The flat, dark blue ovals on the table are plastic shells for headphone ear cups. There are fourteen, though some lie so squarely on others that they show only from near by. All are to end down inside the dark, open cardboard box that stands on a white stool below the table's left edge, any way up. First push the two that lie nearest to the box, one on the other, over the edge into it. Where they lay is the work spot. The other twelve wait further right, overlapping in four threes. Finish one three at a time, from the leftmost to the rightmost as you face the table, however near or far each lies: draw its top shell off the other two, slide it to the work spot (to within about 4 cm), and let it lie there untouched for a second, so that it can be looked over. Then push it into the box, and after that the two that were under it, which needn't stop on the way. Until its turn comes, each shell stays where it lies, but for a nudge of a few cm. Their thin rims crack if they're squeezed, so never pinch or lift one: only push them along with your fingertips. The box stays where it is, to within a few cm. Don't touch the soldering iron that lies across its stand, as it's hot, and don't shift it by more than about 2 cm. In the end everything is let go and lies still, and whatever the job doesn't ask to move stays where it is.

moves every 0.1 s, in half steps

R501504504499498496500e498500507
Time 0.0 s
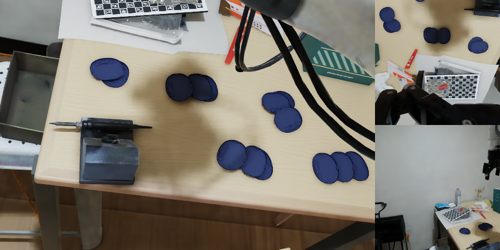C555 R539607382517596524403520488089e550537249

R503518516495490489500e493498525
R506538534489478478500e485498553
R511562557483464463500e475498589
R512586582475452453500e466504628
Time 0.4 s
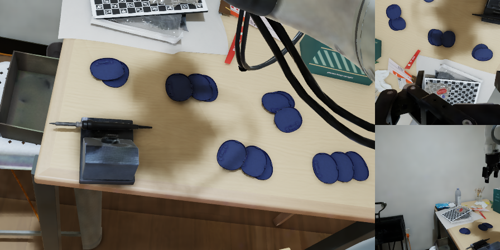C555 R540613385525595521408530476089e548537255

R511610603467440445500e459514661
R508636621459430441500e459530688
R503658633453422441500e460550706
R496680637449416442500e465572715
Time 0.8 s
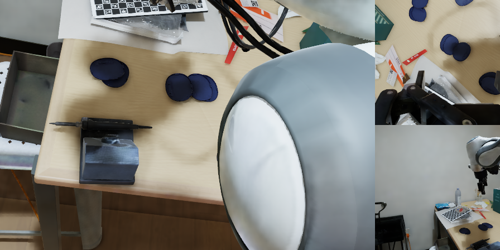C555 R540633398546587516434546440089e543541278

R487698636444410446500e472596718
R478714628441410451500e480616709
R469722616441412457500e489634696
R464726601443416465500e495648677
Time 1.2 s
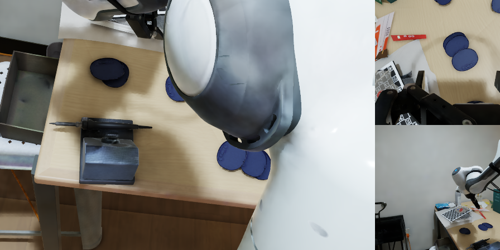C555 R537665413561577518482535408089e539555306

R463720584447422470500e503654654
R464706567451430475500e508652629
R466684554457438482500e511644605
R470654540464450486500e512628582
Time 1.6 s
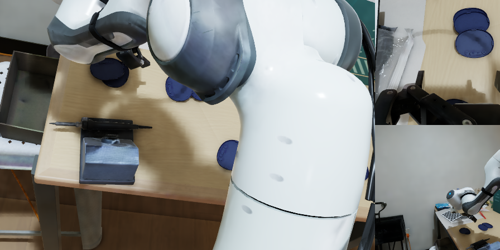C555 R531697421563575522521511403089e539575324

R476618532472462490500e512604559
R485574526481474493500e510574539
R494534521488486495500e507544523
R499506517494494495500
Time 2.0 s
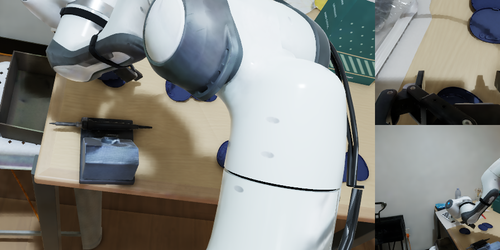C555 R528710422562575523534501406089e540586330

R502492514
R503490511
R505492509
R504496507
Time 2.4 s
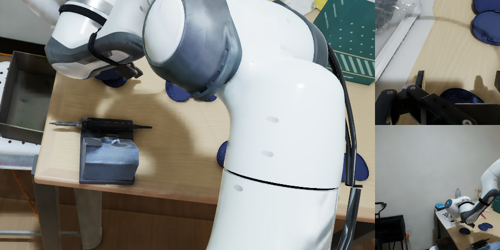C555 R528710424563574523534500406089e540586331

R504498505
hold
hold
hold
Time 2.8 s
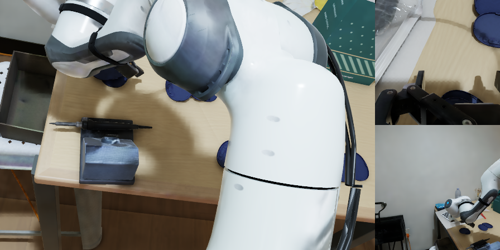C555 R529709424563574523535500406089e540587331

hold
hold
hold
R499504498501498502460
R499510498501498502460
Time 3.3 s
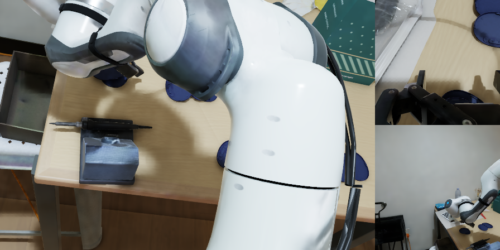C555 R529710424563574523535500406081e540587331

R499512496501498502460
R499516496501498502467
R498520499501498502477
R498522499501500502487
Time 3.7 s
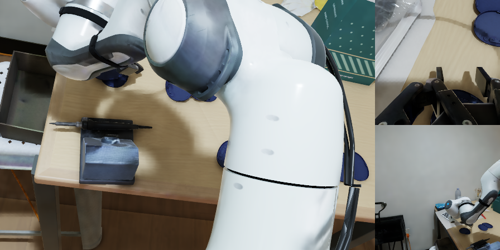C555 R529711424563574523535499406044e540588332

R498524501
R497524503
R497524503
R495524506
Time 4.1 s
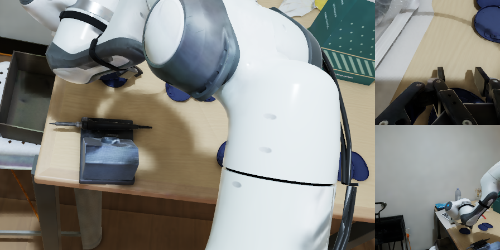C555 R529714423563574522535498406043e540590332

R495524506
R495524506
R495524506
R493526504
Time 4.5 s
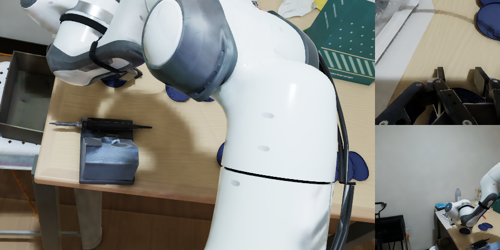C555 R529716424563574522536498407043e540592333

R492532502
R500500500500500500500
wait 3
R495502491501500502500
R491506484503502503500
R481506479
R471508473
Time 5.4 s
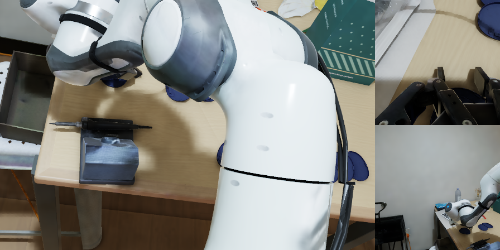C555 R529716424563574523536498407043e540592333

R459508469
R450508465
R447508462
R444510461
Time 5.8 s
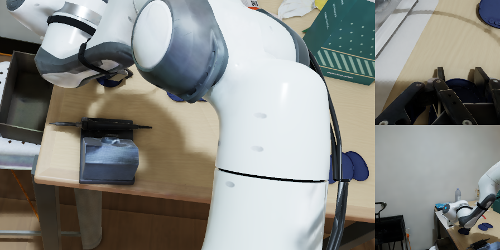C555 R522716422563574524537499407043e537592332

R440514460501506502500
R435518459501506502500
R422518457501506502500
R410520458501506504500
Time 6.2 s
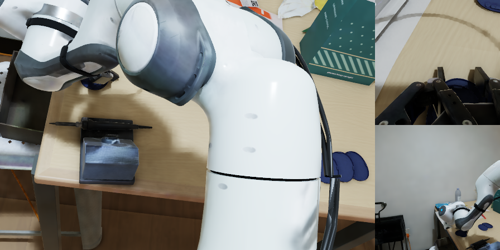C555 R514716418563573525537499407043e533592332

R406524458501506504500
R406528458501506504500
R414526459499506504500
R421528461499506504500e460532498
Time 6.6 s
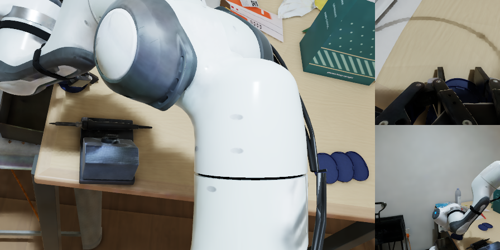C555 R503716415563573526538499408043e527594331

R421528461499508504500
R426528464499508504500
R435528465499506504500
R445526469497506505500
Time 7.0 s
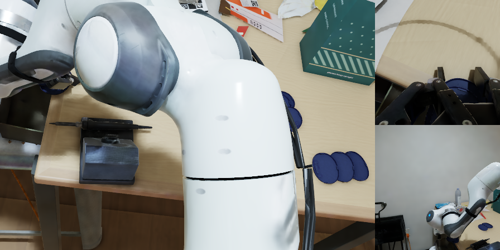C555 R494716412563573526538500408043e523596330

R461528474497506505500
R465526475497508505500
R468528476497508505500
R467526474497506505500
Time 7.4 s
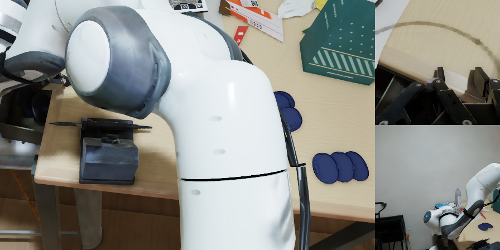C555 R490716410563573526538500408043e520597330

R468524476497506505500
R469524474497506505500
R470528476499506504500
R470526476499506504500
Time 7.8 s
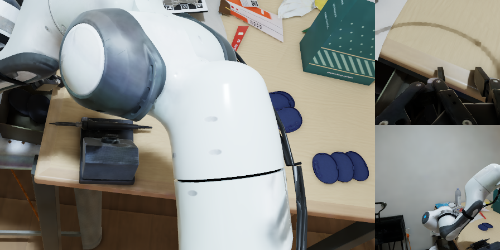C555 R487716409563573526538499408043e519598329

R472528477499506504500
R477528480499506504500
R482526481499506504500
R487524483500506506500
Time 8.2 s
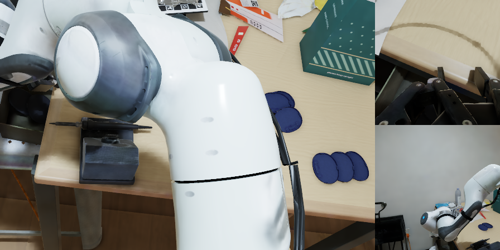C555 R485716409564573526539499408043e518598329

R487524483500506506500
R500500500500500500500
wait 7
R502476499
R504452501501502502500
R530430503499514509500
R558414505496526514500
R585428503494536521492
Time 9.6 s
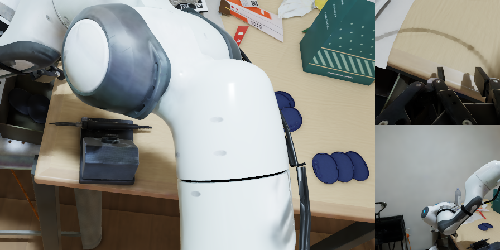C555 R488710411562575521532501405042e521595329

R603448502492542523492
R579472491493530519494
R574488488496530520500
R569496485496532522500
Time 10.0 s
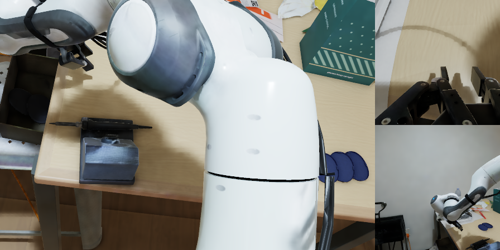C555 R502705414558581508514499401035e531590331

R547496484500526519500
R557492489502532520492
R566490490503536524492
R550490487504530520494
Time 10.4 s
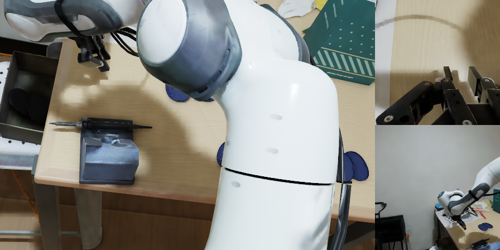C555 R512706415551586498499498400027e539589332

R560488490504534522500
R566488490507538523500
R548488487505530517500
R559488488508534519492
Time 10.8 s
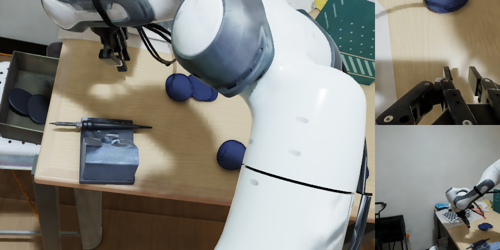C555 R522706416542591492483499401027e548587332

R564488489508538520492
R574488490509544524490
R586488493512548526500
R590488493512550526493
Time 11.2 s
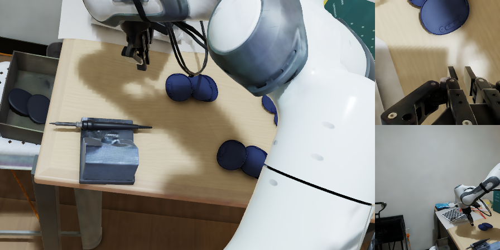C555 R534706418529595488464499407016e557585330

R588488492514550525500
R583490489514550525492
R578494489514550525500
R576500489512552526493
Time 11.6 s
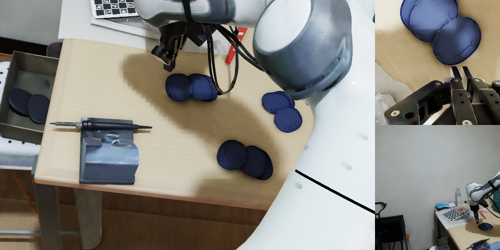C555 R549707420514598488443498418008e569583328

R572504490512550526500
R549500489510538518500
R537504491507532517500
R524504491507528515500
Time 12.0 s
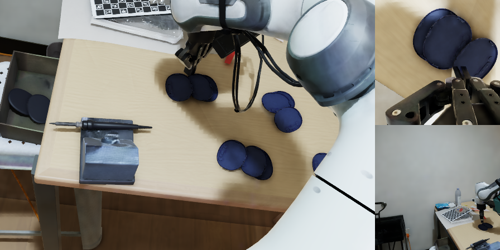C555 R561708421503600491429495430005e578583325

R519506494507528515500
R515508495507524515490
R509514495506520513496
R502516493503516511496
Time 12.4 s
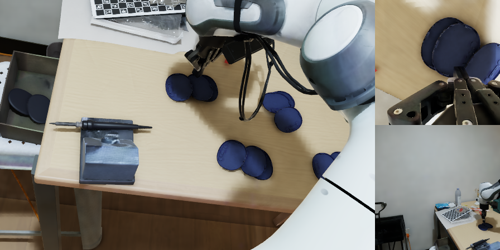C555 R565710421497600493423493436000e581584323

R496518493503514510500
R492516494502512508500
R491516497504510505500
R489516497503508503500
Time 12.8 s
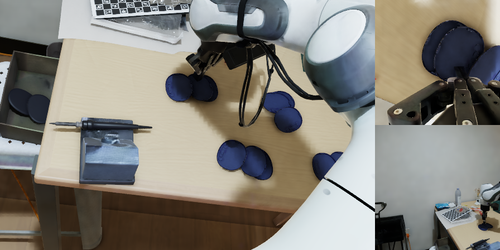C555 R566712421494600494421492439000e583586323

R491514497503506503500
R493510496503506503500
R495506497
R495502497
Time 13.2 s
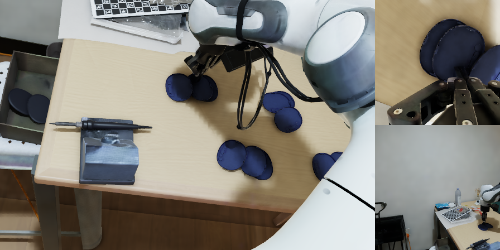C555 R565714421493600494421491439000e583586324

R497500497
R495498497
R495498497
R496500495
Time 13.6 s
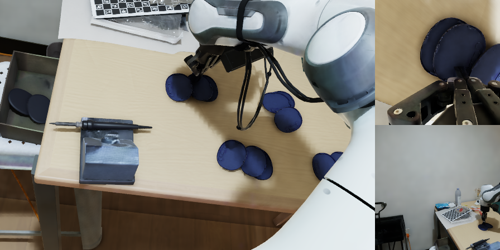C555 R565714421493600495420491440000e583587324

R496500493
R498498492
R498496494
R499494496
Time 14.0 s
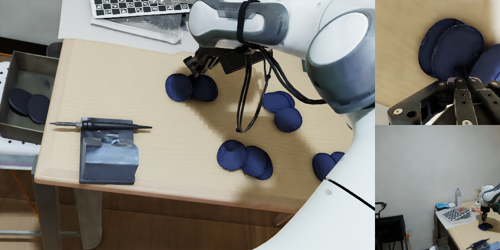C555 R565715420492600495420491441000e584586323

R499494496
R501494498
R504494499
R504496499
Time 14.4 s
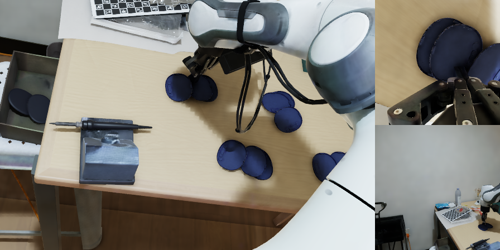C555 R564714420492600495420491441000e584586323

R504496499
R504498499
hold
hold
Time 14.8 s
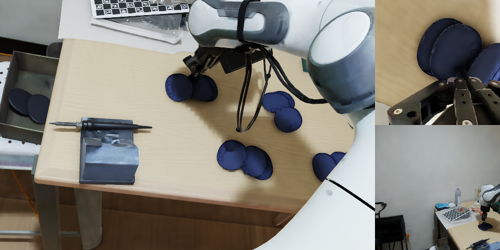C555 R564714420492600495420491441000e584586323

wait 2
R509496501
R516494505
R523496508
R526502509
R519518509
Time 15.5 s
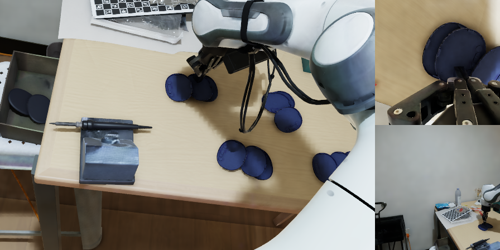C555 R567713420492600496419491442000e585585322

R513532509
R505538511
R500542513
R491536513500496500514
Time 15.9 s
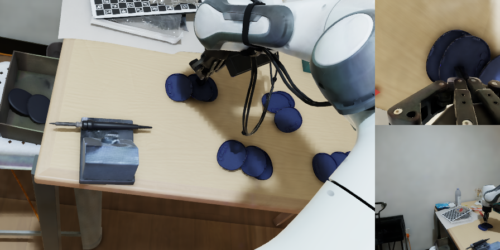C555 R569715419493600495419492442001e585586323

R486534510500496500513
R483530507500496500524
R484532501502498499514
R483534499501498498525
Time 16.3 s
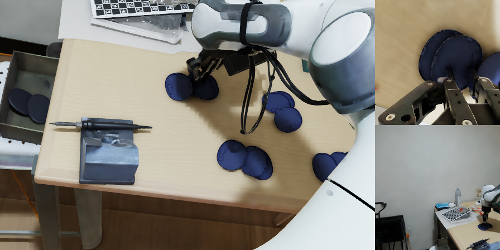C555 R567715419494600495420492441024e584586323

R485534498503498497518
R490536503505498496526
R498536507505500496520
R505536511505500496524
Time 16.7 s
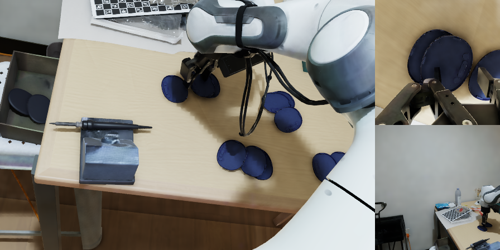C555 R565715419496600496420494441052e583585323

R509536510505500496514
R509534510503500497513
R506532506
R502512508503500497500
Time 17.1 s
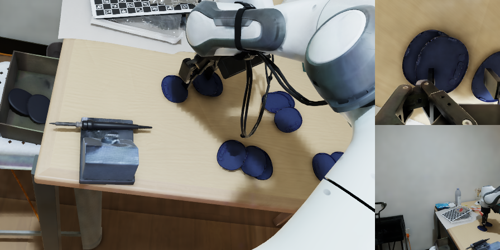C555 R566716419497600497420496441066e583585323

R502494508505500494500
R495470504505500494489
R487448498505500494489
R479448494505498494479
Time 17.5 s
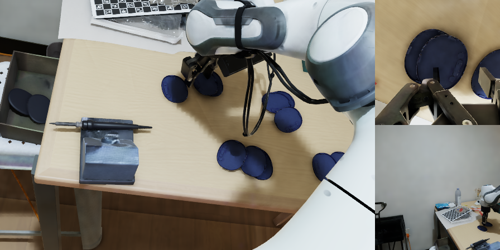C555 R566713420499600499419498441054e582583322

R472454490503498497489
R476472491501500498490
R481488493
R489496497
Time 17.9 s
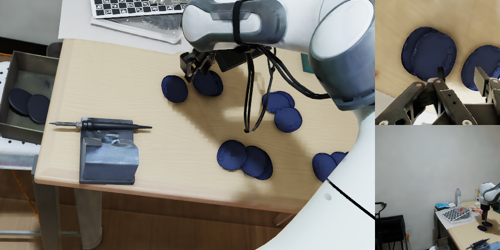C555 R564708418501600499420500441043e581578320

R490504503
R500500500
R500500500
hold
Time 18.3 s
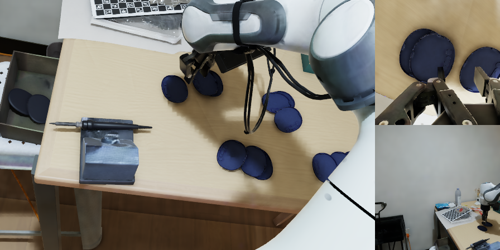C555 R564708417501600499419500441043e581578320

hold
R497498505
R497498505
R497498505
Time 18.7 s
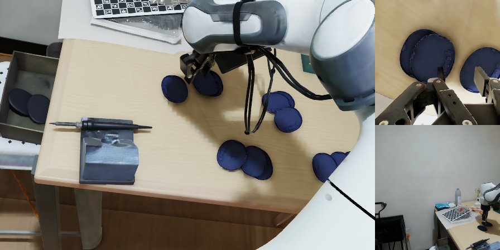C555 R564708417500600499419500441043e581578320

hold
hold
hold
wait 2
R501502489487492491500
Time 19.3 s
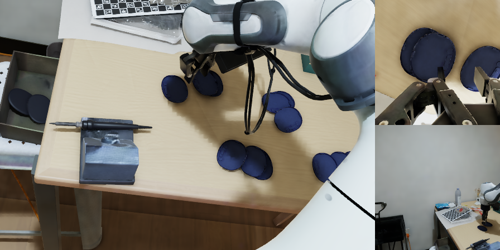C555 R564708417500600500419500441043e580578320

R502502479476484482500
R504504472467476473500
R504500478465472467500
R505500482464470465500
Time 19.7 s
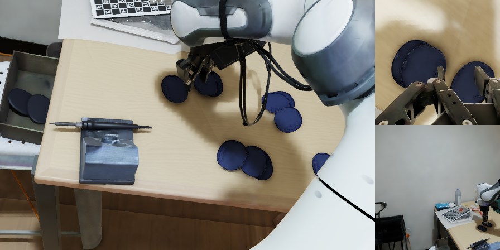C555 R563708411512598486425500434043e575578323

R507504483464470465500
R512508484464470463500
R512516486466470462500
R510522486466470462500
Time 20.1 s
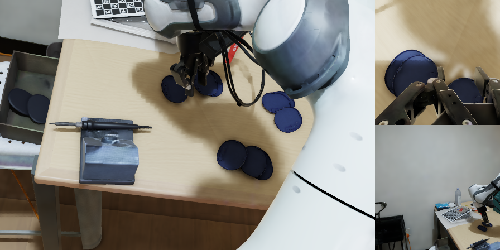C555 R564707406533591474435501424043e566580327

R508528485467470462500
R504534493472476471500
R502536501478482477500
R502536508485488484500
